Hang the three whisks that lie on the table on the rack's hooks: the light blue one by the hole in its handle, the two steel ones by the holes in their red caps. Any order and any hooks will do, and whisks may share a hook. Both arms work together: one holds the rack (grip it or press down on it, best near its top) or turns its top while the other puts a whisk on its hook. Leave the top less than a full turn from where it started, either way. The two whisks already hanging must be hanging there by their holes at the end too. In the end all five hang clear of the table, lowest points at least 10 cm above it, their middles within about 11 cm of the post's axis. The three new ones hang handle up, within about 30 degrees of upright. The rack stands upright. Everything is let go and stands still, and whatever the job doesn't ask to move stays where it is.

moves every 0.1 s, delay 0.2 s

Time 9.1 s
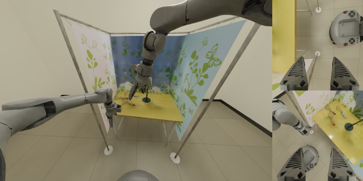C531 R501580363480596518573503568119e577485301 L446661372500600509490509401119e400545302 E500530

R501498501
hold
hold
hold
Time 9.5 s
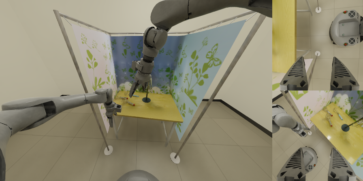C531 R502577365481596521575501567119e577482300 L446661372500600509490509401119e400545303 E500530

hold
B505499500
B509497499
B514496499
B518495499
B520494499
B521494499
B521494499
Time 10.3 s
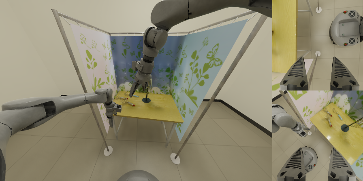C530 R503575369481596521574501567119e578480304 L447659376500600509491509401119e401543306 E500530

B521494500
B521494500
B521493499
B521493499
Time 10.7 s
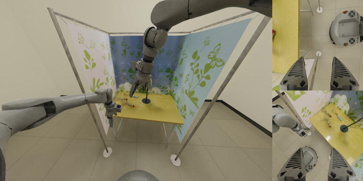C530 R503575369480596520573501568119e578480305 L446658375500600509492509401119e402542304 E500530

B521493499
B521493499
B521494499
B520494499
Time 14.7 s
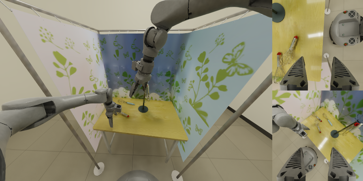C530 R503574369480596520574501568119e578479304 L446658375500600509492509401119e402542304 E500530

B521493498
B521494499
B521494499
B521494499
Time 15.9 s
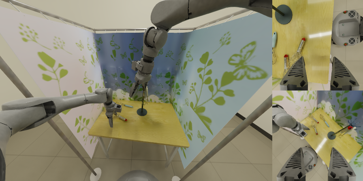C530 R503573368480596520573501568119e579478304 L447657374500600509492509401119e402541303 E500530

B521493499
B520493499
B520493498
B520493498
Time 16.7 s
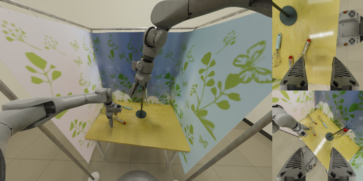C530 R503572365480596520574501567119e578477301 L447656372500600509491509401119e402540301 E500530

B521493499
B521493499
B521493499
B521493498
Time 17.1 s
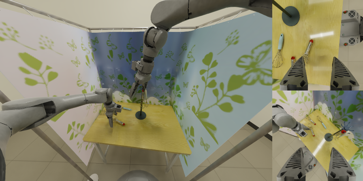C530 R501573365481596521575501566119e575478299 L446657372500600509490509401119e399541303 E500530

B521494498
B521494498
B521494499
B521494499
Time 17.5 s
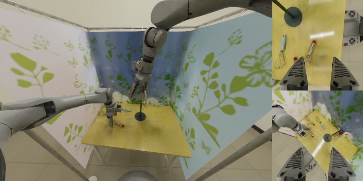C530 R502573368481596521574501567119e577478303 L446657375500600509491509401119e401541305 E500530

B521493499
B521493499
B521493499
B521493499
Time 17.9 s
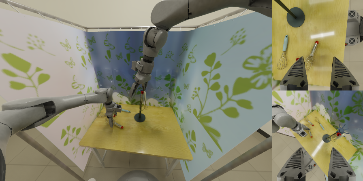C530 R503574366481596521575501566119e577479301 L447658374500600509490509401119e401542304 E500530

B521494499
B520494498
B520494498
B520494498
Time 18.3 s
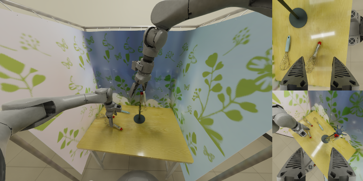C530 R500575369481596521574501567119e575480304 L444659376500600509491509401119e398543306 E500530

B521493499
B521493499
B521493499
B521493499
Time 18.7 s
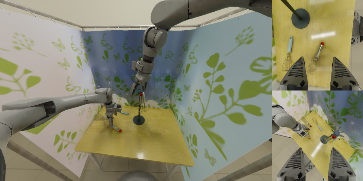C530 R503580368480596520574501568119e578485304 L447664374500600509491509401119e402548304 E500530

B521494499
B521494498
B521494498
B521494499
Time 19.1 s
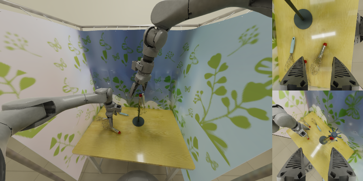C531 R502578367481596521575501567119e577483302 L446662374500600509490509401119e401546304 E500530

B521493499
B521493499
B521493499
B521493499
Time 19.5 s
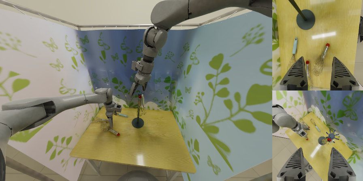C530 R506575369480596520574501568119e581480304 L449659375500600509491509401119e404543305 E500530

B521494498
B521494498
B521494498
B521494499
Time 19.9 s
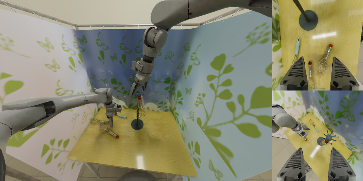C530 R502571371481596521574501567119e577476306 L446655378500600509491509401119e400539308 E500530

B520493499
B520493499
B520493499
B521493499
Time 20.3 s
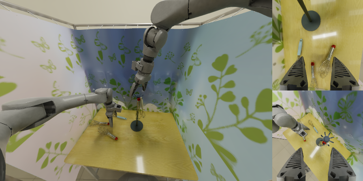C530 R504576369481596520574501567119e579481304 L448660375500600509491509401119e402544305 E500530

B521494499
B521494498
B521494498
B521494498
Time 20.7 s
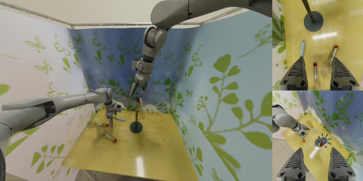C531 R505575368481596521575501566119e578480302 L449659376500600509489509401119e402543306 E500530

B516495499
B511496500
B507497500
hold
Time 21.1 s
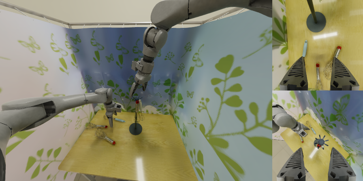C530 R503573366480596520574501567119e578478301 L447657373500600509491509401119e401541302 E500530

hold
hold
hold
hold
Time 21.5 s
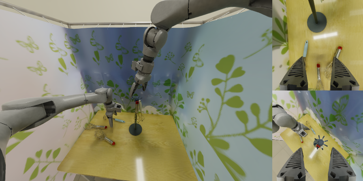C530 R503573366480596520574501567119e578478301 L447657372500600509491509401119e401541302 E500530

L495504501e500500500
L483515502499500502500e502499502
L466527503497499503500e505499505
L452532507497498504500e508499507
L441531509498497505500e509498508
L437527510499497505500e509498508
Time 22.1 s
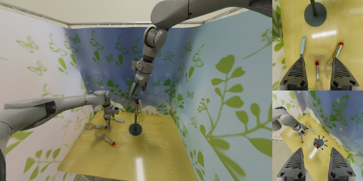C530 R503573366480596520574501567119e578478301 L436666372497600505492505400119e403541303 E500530

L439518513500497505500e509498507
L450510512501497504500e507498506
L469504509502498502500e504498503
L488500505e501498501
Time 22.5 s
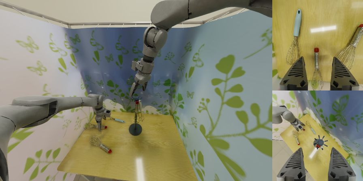C530 R503573366480596520574501567119e578478301 L411677375489599503496502400119e406541306 E500530

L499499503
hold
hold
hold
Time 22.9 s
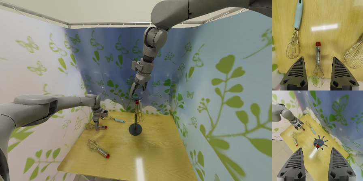C530 R503573366480596520574501567119e578478301 L406677376487599504498504400119e407540306 E500530

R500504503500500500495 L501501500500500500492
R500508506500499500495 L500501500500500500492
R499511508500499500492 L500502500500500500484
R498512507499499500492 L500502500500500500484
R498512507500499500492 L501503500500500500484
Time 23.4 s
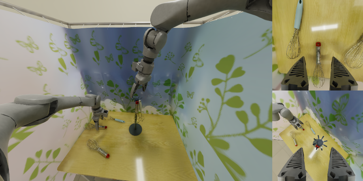C530 R503575367481596520574500568112e577479302 L406677377488599504498504400107e407540307 E500530

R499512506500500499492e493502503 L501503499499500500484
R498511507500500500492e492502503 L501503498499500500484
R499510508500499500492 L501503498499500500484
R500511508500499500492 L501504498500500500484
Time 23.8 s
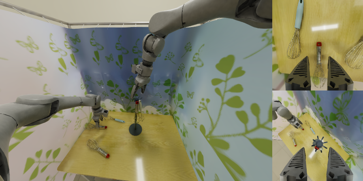C530 R503579369481596520573501568098e576482305 L406678377487599504498504400079e407540307 E500530

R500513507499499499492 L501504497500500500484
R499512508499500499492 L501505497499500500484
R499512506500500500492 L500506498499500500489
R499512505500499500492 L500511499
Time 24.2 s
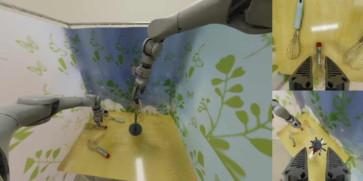C530 R503583373481596519573500569085e574484306 L406678377487599504497504400052e408541307 E500530

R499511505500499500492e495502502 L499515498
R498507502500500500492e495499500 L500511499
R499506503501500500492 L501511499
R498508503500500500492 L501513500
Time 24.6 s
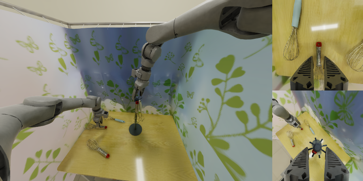C530 R502588374481596518572501569071e573486308 L405682377487599504497503400045e410544308 E500530

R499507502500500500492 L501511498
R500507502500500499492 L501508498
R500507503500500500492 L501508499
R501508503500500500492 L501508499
